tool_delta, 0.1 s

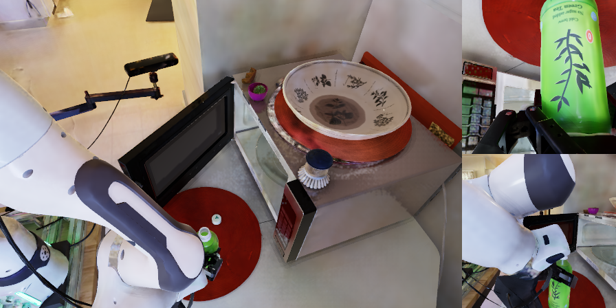R -63 717 325, 37 63 68, -87 -2 49, 64. Camera 851, 0 74 67, 100 0 0

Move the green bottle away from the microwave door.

R507489507500501498460
